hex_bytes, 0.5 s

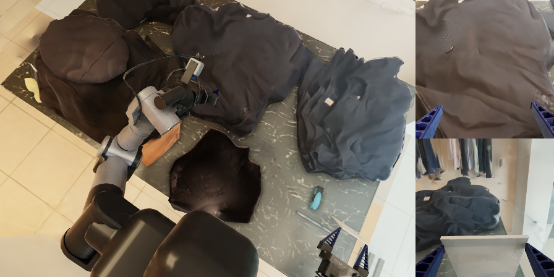R 465 849 -60, 57 -4 82, 82 0 -57, 89. L -5 760 454, 48 56 67, 83 -6 -55, 99. Camera 981, 0 95 31, 100 0 0

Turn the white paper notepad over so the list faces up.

68881136D92F61281A29D81B22D4BDB7093B3483DC
